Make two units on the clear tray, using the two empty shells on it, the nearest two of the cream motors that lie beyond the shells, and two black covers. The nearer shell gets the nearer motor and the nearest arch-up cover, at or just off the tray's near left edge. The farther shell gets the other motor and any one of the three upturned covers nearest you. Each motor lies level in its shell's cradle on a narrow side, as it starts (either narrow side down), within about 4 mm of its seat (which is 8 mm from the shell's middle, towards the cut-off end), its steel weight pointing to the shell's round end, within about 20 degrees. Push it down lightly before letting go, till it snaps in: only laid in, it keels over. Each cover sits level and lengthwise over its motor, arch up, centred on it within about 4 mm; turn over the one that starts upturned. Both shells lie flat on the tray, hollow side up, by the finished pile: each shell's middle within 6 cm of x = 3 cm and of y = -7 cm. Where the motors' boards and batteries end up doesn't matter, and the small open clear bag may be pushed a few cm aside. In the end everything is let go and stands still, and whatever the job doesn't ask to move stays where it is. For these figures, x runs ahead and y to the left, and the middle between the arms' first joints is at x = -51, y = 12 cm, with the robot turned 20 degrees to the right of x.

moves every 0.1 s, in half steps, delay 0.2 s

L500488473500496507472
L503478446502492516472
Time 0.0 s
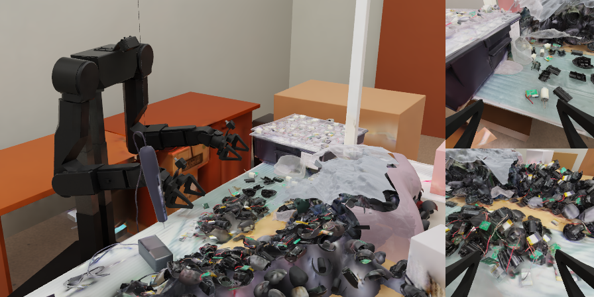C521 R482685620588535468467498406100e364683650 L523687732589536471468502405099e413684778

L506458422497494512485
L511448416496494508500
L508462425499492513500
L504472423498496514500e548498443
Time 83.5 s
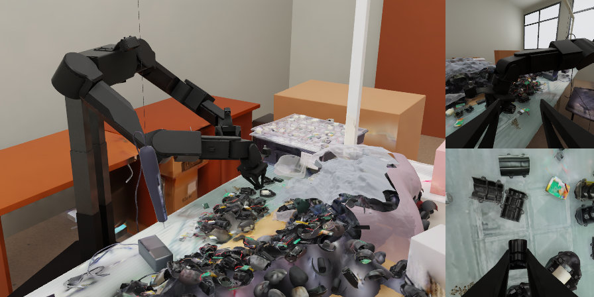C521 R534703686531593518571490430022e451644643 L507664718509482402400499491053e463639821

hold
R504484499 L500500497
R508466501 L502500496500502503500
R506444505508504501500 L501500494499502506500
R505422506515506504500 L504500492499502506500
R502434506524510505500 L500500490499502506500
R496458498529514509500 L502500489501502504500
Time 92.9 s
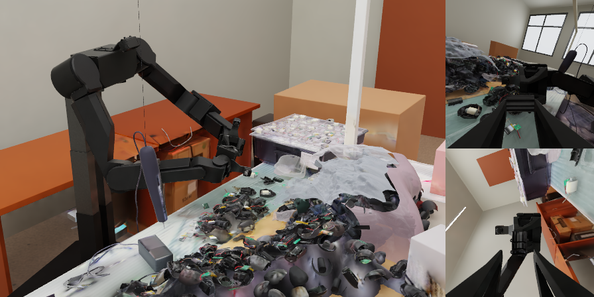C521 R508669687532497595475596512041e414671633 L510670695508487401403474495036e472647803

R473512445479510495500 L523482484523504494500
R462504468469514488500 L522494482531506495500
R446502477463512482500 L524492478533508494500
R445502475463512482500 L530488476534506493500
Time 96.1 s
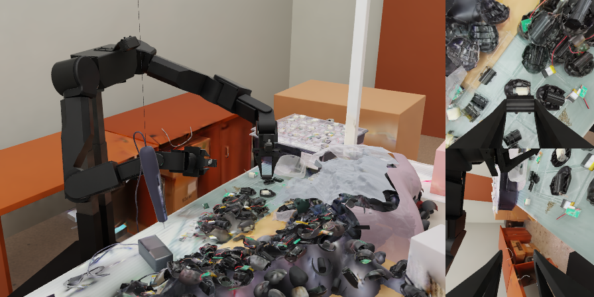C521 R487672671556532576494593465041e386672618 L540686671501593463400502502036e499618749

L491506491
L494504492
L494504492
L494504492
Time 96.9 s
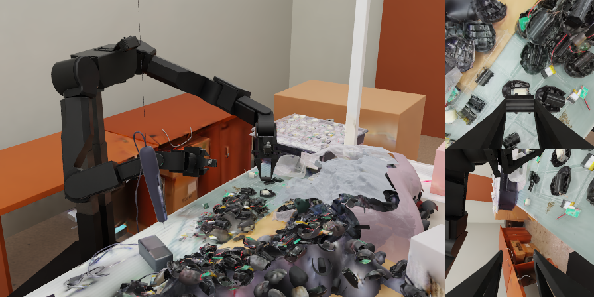C521 R487672671556532576494593465041e386672618 L538687670500593462400500502036e499619748

hold
hold
L501520502500496500500
L502536503498494501500
L500546507501494502500
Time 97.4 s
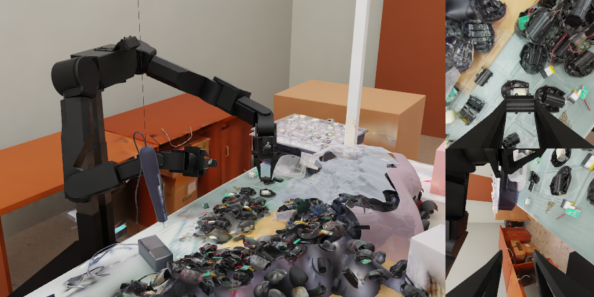C521 R487672671556532576494593465041e386672618 L538688670500592461400500501036e499620748

L501532509
L504522505
L504518502
L502522503
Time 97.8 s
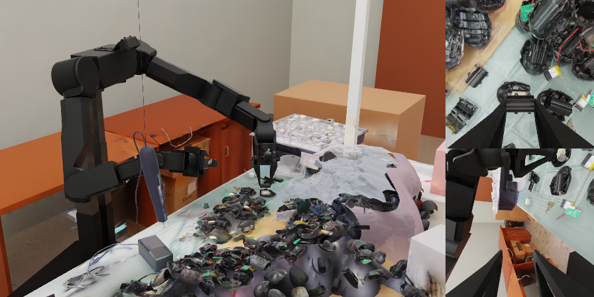C521 R487672671556532576494593465041e386672618 L539695670500592460400499498036e498622746

L501522504
L500516507
L499514506
L501516504
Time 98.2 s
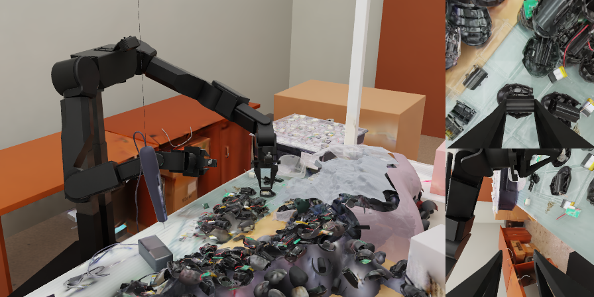C521 R487672671556532576494593465041e386672618 L539698670500592461400499498036e497623744

L501514504
L501512502
L502510499
L503508500
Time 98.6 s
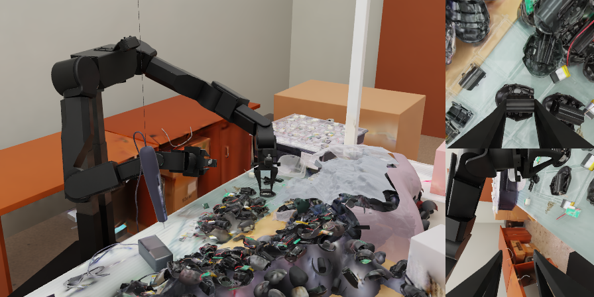C521 R487672671556532576494593465041e386672618 L539699670500592460400499498036e497623743

hold
L504500505
L502500503
L502500503
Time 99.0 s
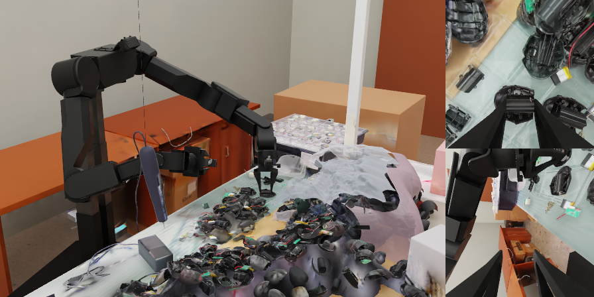C521 R487672671556532576494593465041e386672618 L539700669500592461400499498036e497623742

L502500503
L502500503
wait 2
L501498502
L501496502
L501496502500500500528
L501496502499500498528
L502496499497500500518
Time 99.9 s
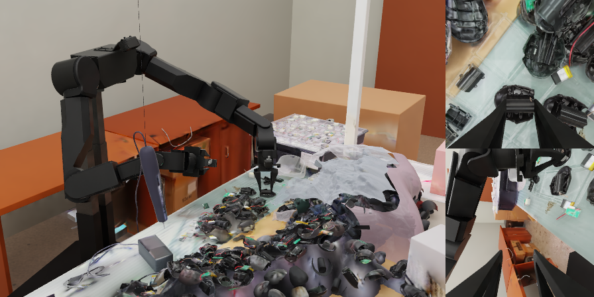C521 R487672671556532576494593465041e386672618 L539700670500593462400499498045e497623742

hold
L504498505
L502498503
L504498505
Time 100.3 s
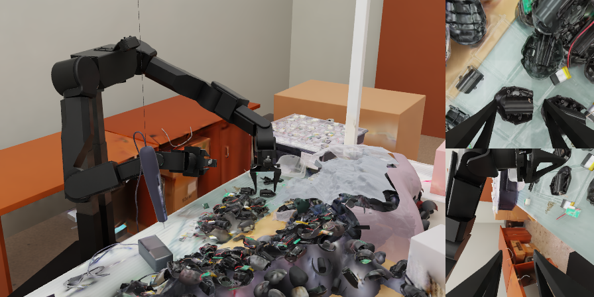C521 R487672671556532576494593465041e386672618 L538700669501592462400500499062e497623742

L509480499
L513462491
L511432487
L511404487
L488398501495502496500
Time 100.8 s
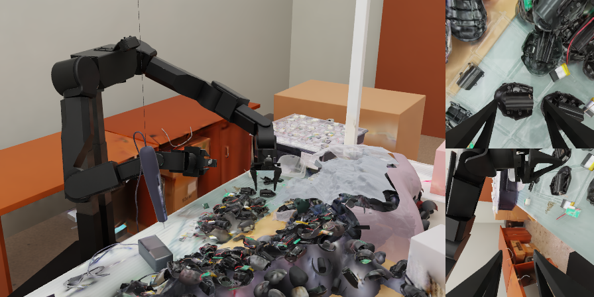C521 R487672671556532576494593465041e386672618 L539697670499593464400498497062e497622745

L469404515495502496500
L469440505493506497500
L479476488494508499500
L486498483
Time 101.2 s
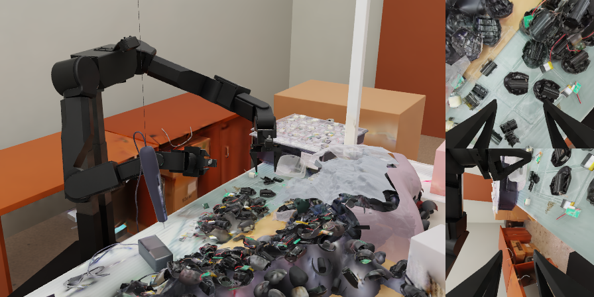C521 R487672671556532576494593465041e386672618 L538679674502593463400501496062e500619755

L488498484e497510492
L489498485
L488500484
L490504490
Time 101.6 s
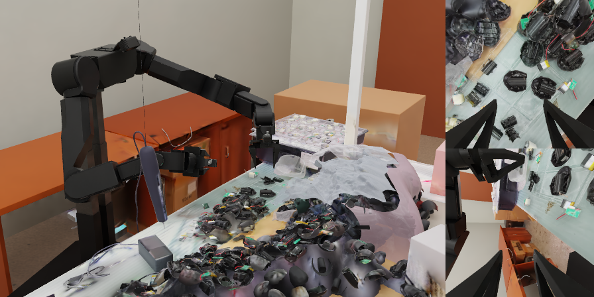C521 R487672671556532576494593465041e386672618 L537679674502593462400500497062e500619757

L495502496
hold
hold
hold
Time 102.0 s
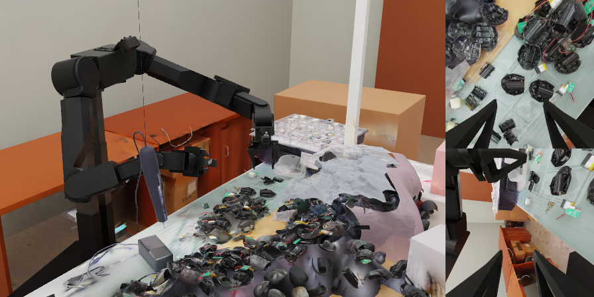C521 R487672671556532576494593465041e386672618 L536679673501592462400500498062e499620757

hold
hold
hold
hold
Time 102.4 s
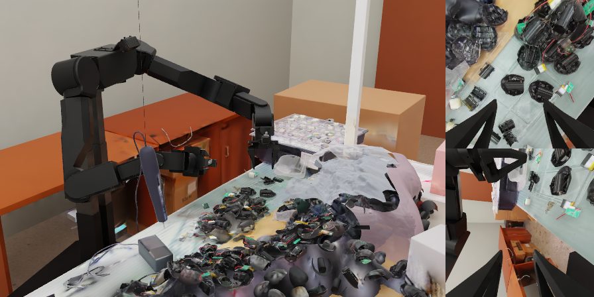C521 R487672671556532576494593465041e386672618 L536679672501592462400500498062e499620757

hold
hold
hold
hold
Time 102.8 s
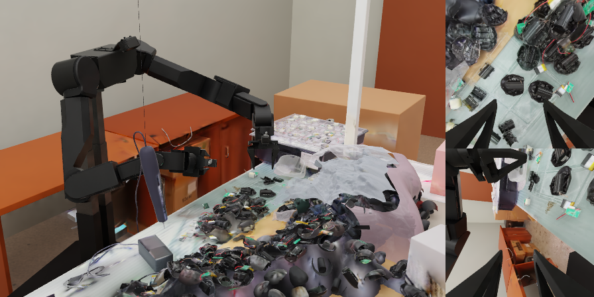C521 R487672671556532576494593465041e386672618 L536679672501592462400500498062e499620757

hold
hold
hold
hold
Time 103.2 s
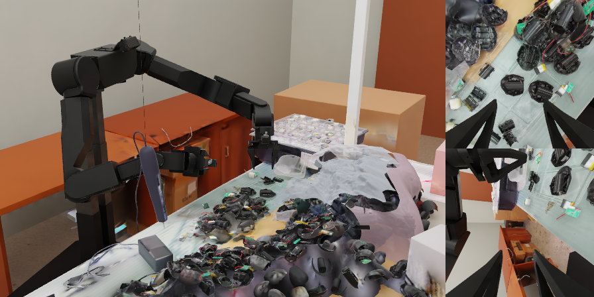C521 R487672671556532576494593465041e386672618 L536679672501592462400500498062e499620757

hold
hold
hold
hold
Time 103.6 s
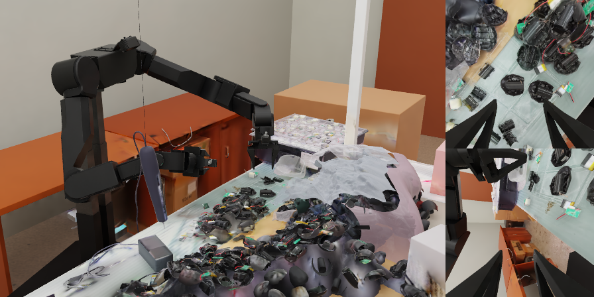C521 R487672671556532576494593465041e386672618 L536679672501592462400500498062e499620757

done
